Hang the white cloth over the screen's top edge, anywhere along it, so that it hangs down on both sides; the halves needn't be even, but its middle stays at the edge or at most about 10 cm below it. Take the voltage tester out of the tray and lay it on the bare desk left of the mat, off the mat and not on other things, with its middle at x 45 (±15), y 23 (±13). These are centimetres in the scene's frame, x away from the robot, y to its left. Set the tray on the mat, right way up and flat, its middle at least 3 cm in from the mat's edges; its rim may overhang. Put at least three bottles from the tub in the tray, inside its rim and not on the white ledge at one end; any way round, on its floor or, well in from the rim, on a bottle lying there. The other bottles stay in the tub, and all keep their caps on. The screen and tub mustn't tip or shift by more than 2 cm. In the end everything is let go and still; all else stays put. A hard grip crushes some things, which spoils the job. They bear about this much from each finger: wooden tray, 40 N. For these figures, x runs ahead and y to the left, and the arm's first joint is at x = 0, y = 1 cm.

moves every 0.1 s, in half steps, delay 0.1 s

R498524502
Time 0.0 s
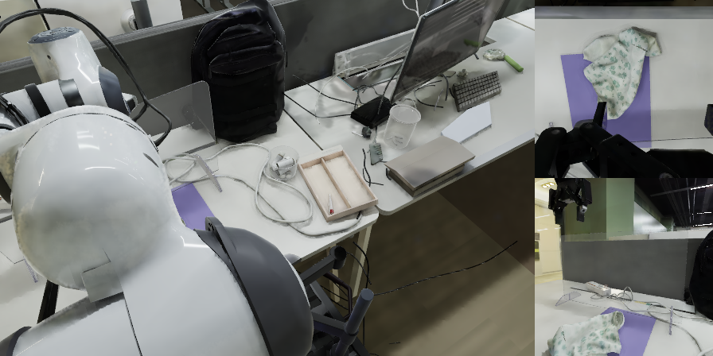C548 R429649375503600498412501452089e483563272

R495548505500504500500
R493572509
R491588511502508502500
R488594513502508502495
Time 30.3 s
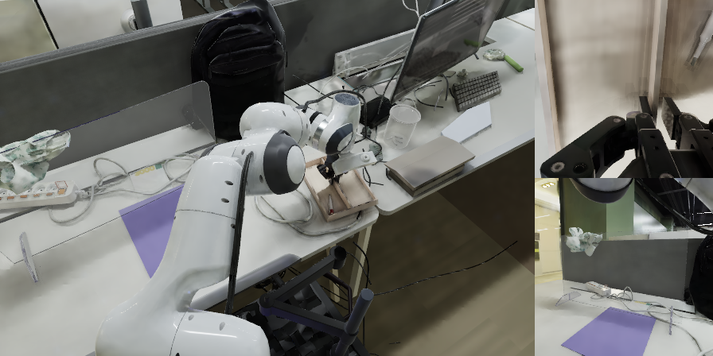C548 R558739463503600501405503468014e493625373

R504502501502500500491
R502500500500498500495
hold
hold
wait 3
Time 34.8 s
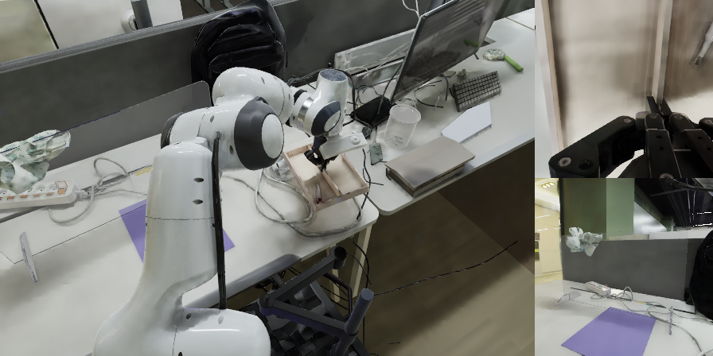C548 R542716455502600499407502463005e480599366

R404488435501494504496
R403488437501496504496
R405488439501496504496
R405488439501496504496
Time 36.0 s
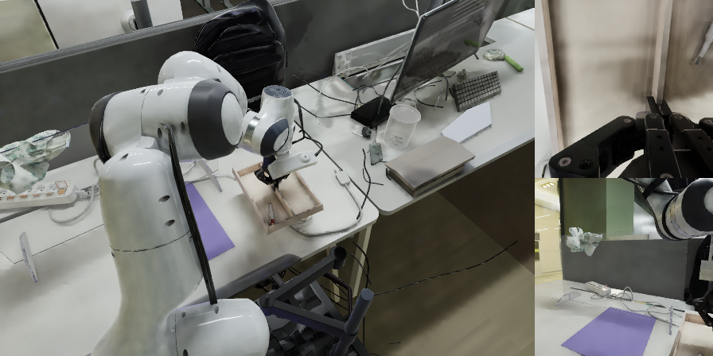C548 R505716436499600497410498456005e466581351

R408486448503496504496
R410488448503496504496
R410488448503496504496
R410490448503496504496
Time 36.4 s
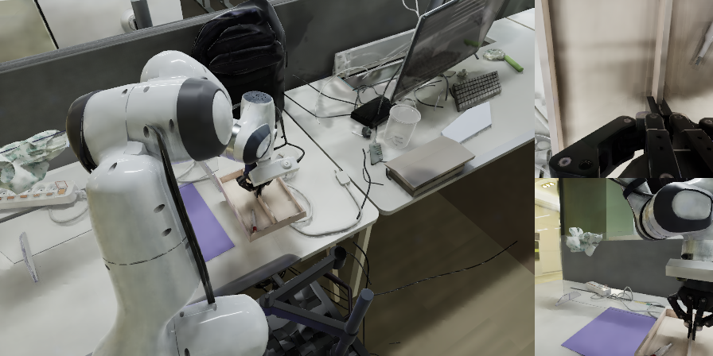C548 R490717429497600495411496454005e463576345

R410492450503494504496
R412496450503494504496
R414498450504496503496
R414502450504496503496
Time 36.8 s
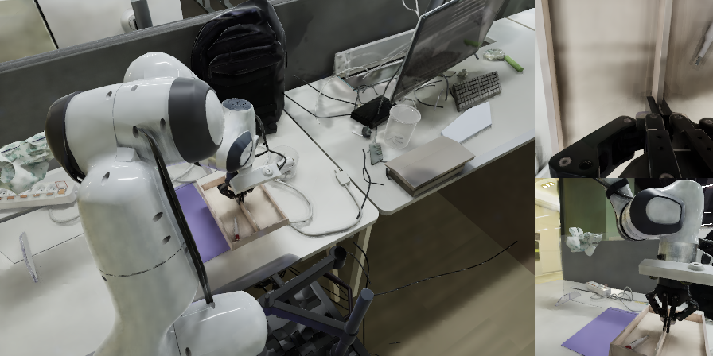C548 R477718422496600495413494452005e460573341

R413504452504496503496
R415506453503496504496
R417508455503496504496
R417510455503496504496
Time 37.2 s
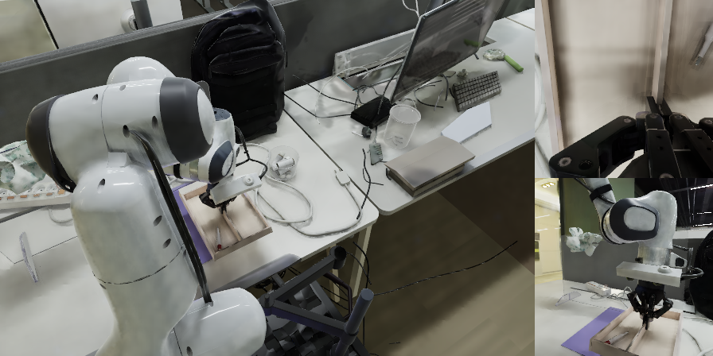C548 R464721416496600494414493449005e457572338

R417512457505496505496
R417516457505498507496
R415518457503498506496
R419526459503500506496
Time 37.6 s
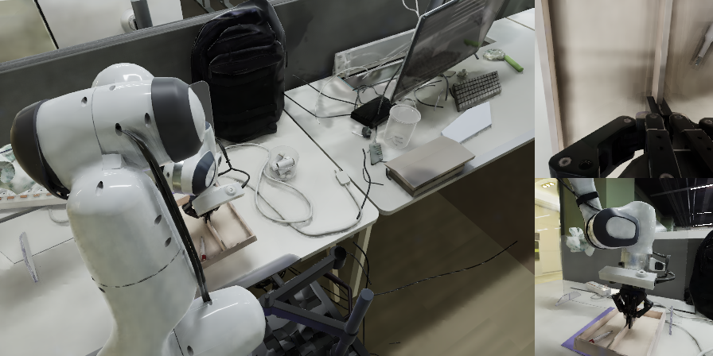C548 R454724410496600493416493446005e455572337

R424530462503500506496
R447524475503500506496
R464536483
R479544491
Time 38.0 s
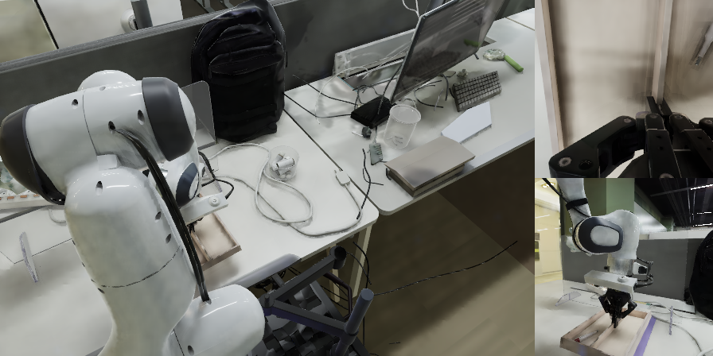C548 R442728404494600493417491445005e452573338

R484546496
R490546499
R496542503
R499536508
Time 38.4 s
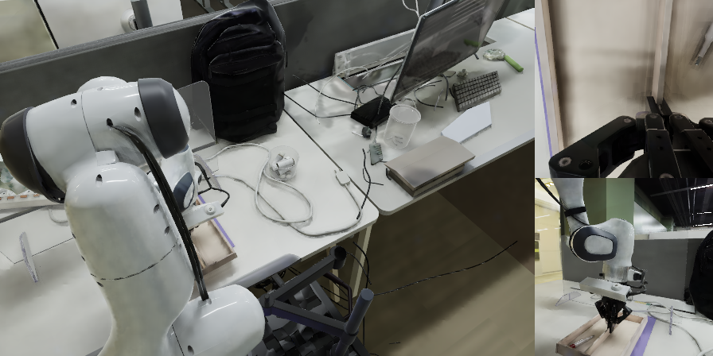C548 R440734402494600493417491445005e450575340

R498530512
R498522516
R496522516
R494522515
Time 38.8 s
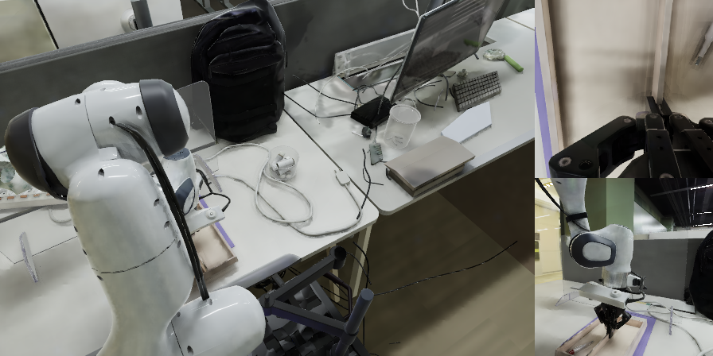C548 R441737402494600493417491446005e449577343

R494524513
R496522514
R496516514
R496512514
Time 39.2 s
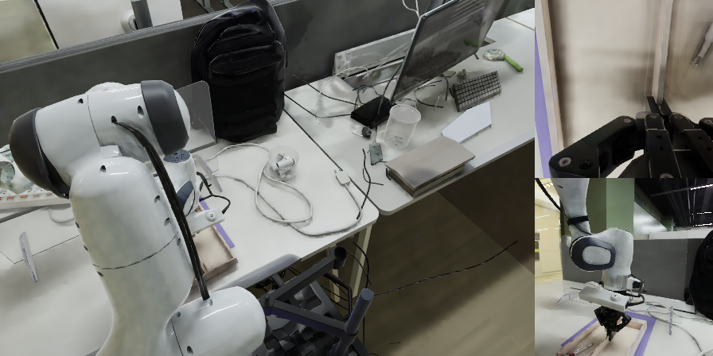C548 R441739402494600493417491445005e449578345

R496508514
R496506514
R496506512
R497506510
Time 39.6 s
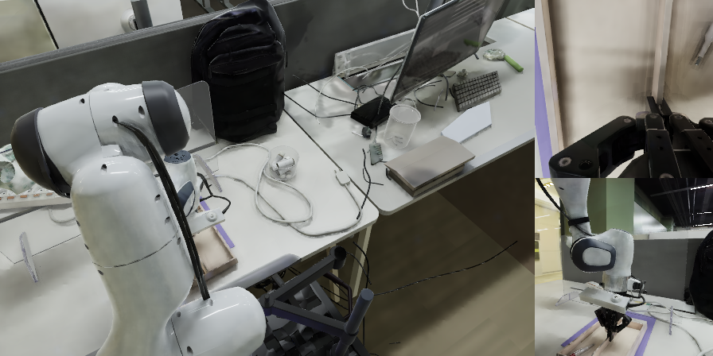C548 R440740403493600494417491445005e449579345

R499504506
R499502504
hold
hold
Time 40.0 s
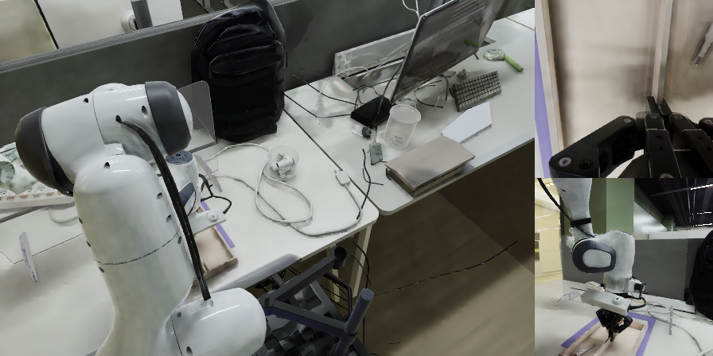C548 R440741403492600494417490445005e449580346

hold
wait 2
R500498498500500500530
R500498498500500500530
R500498498500500500527
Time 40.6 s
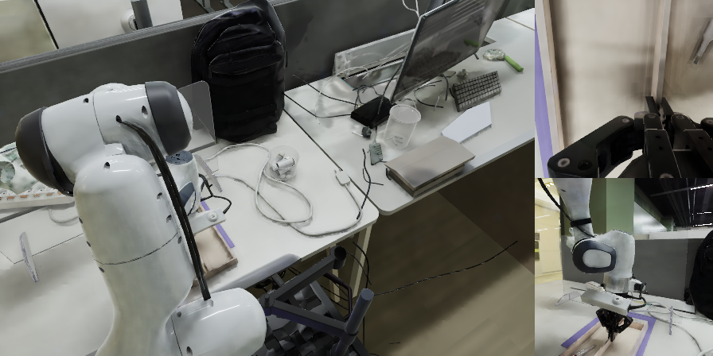C548 R440741404492600494417490445012e449580346

R500498498500500500519
R500498498500500500510
hold
hold
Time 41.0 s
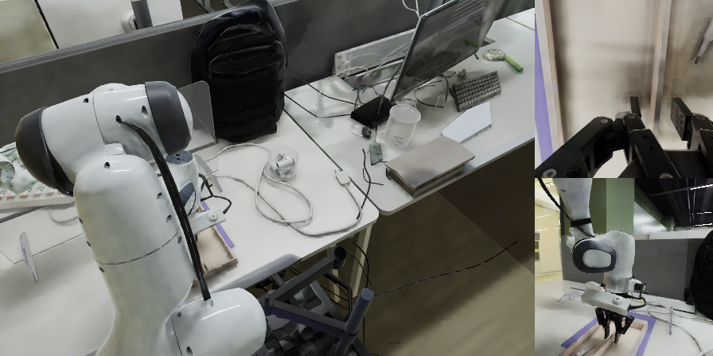C548 R440741404492600494417490445035e449579346

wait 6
R500456498
R502414500
R519388513498492500500
R536376519496486497500
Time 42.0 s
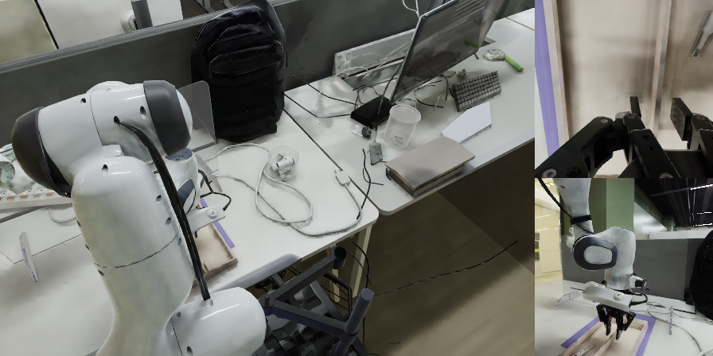C548 R440734406492600496418491444035e451576343

R555402527494478497500
R570434533492472497500
R577466542491468495500
R580484553491464495500
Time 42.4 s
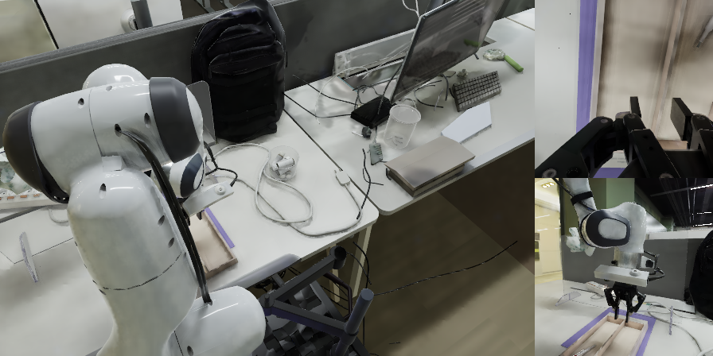C548 R447722411492600495424491436035e455571336

R583492561491464493500
R584498565491462493500
R584502567491462491500
R586504570491462491500
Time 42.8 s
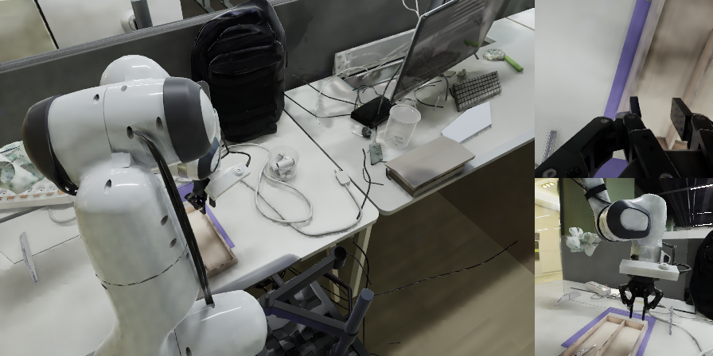C548 R458718420494600493438490422035e459572339

R586506570491462491500
R586504570489462491500
R588504570489462491500
R587504572489462491500
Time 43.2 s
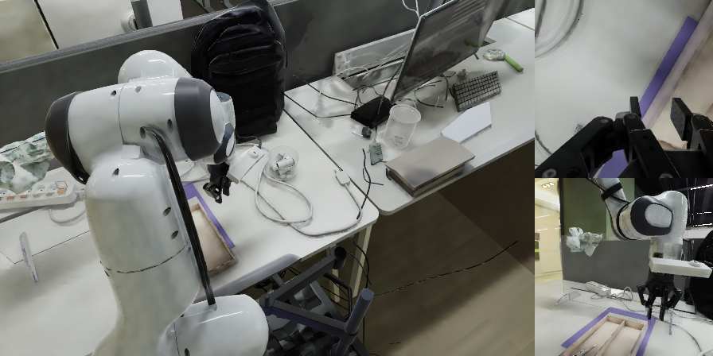C548 R469716430496600491453490412035e461576345

R587504572489462491500
R587506572489462491500
R587506574489462491500
R585508576491462491500
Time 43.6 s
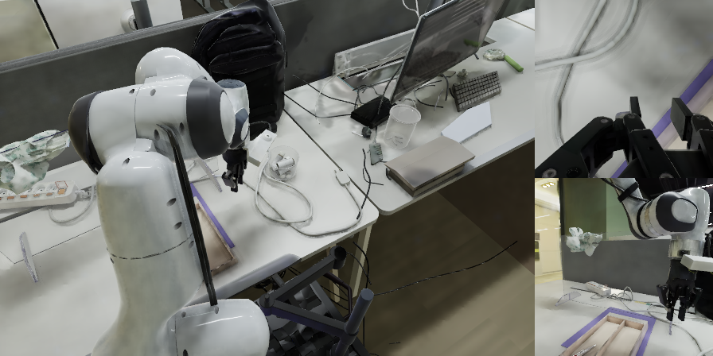C548 R480715440500599489469490405035e464580351

R583510575491462491500
R581512577489462492500
R579514577489462492500
R580514579489464492500
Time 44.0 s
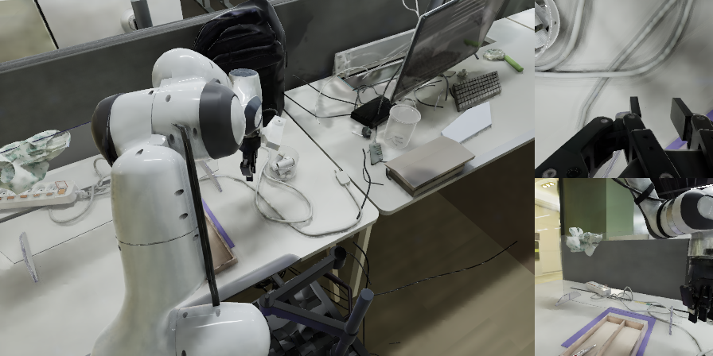C548 R489714448503599489485490402035e467585356

R580516581489464491500
R578518581489464491500
R576520583489462491500
R576522583491464491500
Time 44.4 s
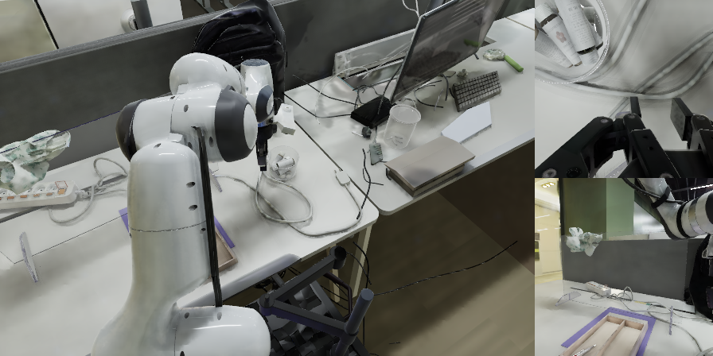C548 R500714460507599488505488401035e471594363

R558522562491474491500
R555522558491476493500
R550520553491478493500
R548518551491478493500
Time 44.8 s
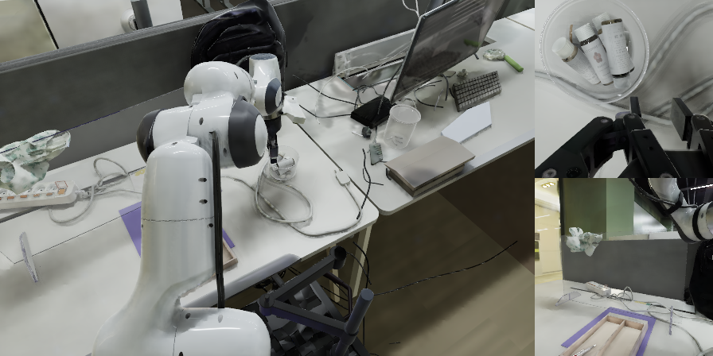C548 R506715469509599488518487402035e475603368

R541516540493484491500
R538518533493486491500
R535518529493488493500
R533516524493488493500
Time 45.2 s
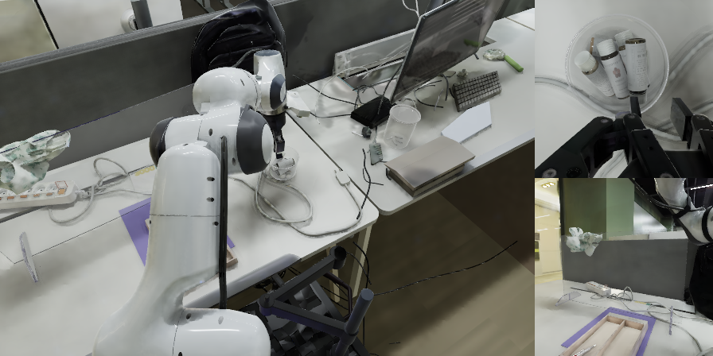C548 R510715474510599488525486404035e477610371

R531514522493490493500
R532514520493490493500
R528514518493492493500
R528514516493492493500
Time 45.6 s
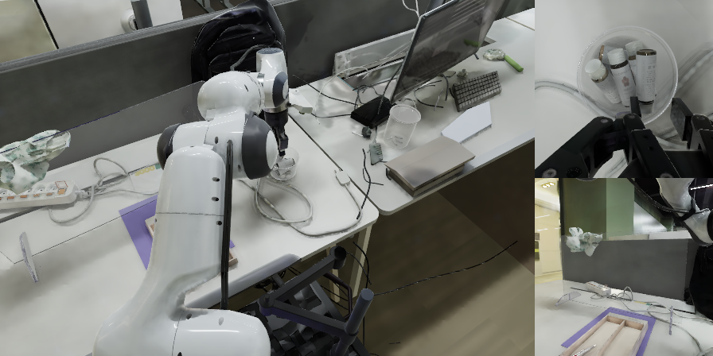C548 R512715477511599488529486405035e479614373

R526514514495494491500
R523514507495496491500
R520514503495496493500
R516512498493498493500
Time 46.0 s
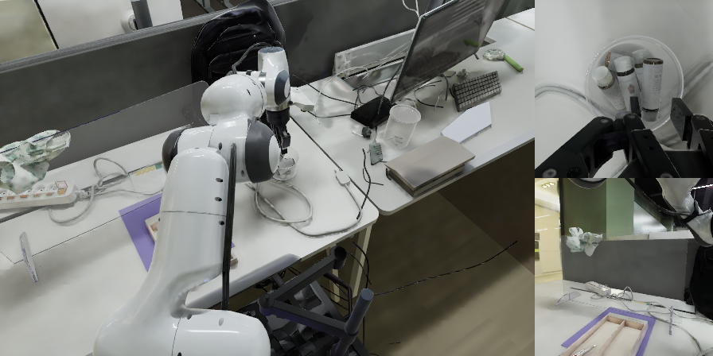C548 R513716480512599489532486406035e480618374

R515512496493498493500
R515512496493498493500
R515512496495500493500
R512510498497500496500
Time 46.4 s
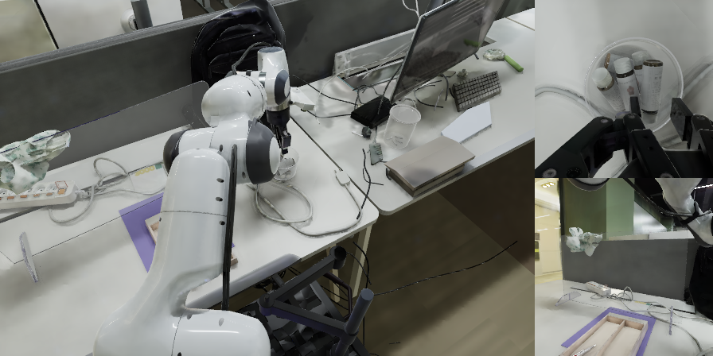C548 R514716479513598487533484407035e480619374

R508508499
R504502501
hold
hold
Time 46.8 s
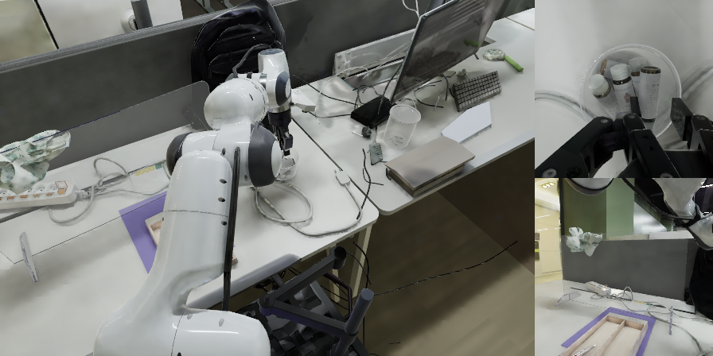C548 R516718479514598486533482407035e481621375

hold
hold
hold
hold
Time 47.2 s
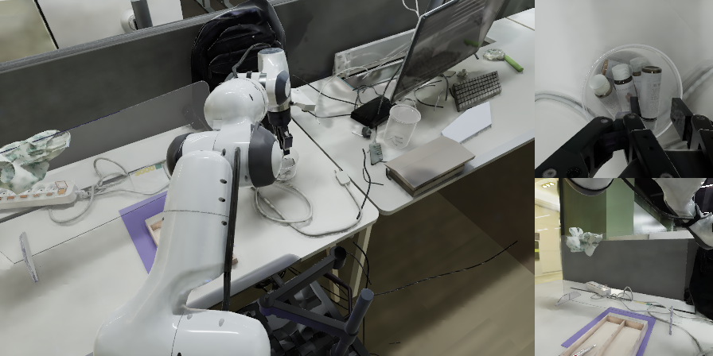C548 R515717480514598487532483407035e481621375

R499518492496500499500
R500536486494498499500
R504552486
R506560489
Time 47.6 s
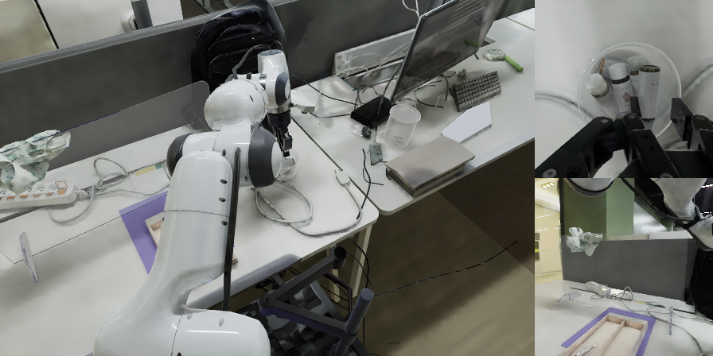C548 R515720478514598484532480407035e481623375

R507552493
R508542501
R509532505
R509528507
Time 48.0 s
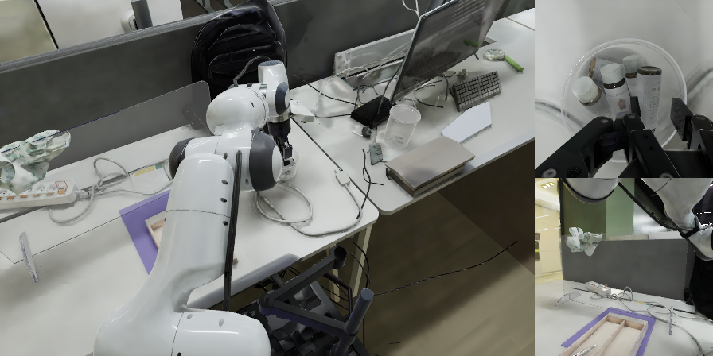C548 R516727476515597482532478408035e481626376

R507518507
R505512509
R505508509
R503506510
